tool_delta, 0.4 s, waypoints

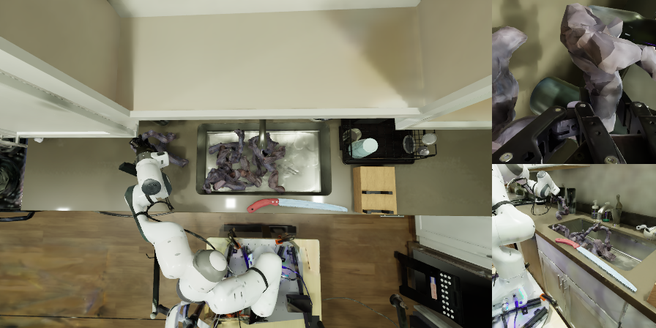R -551 981 219, -45 59 67, -52 -79 34, 29. Camera 1150, -6 99 10, 100 6 0

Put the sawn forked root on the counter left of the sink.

R501495503500500499471
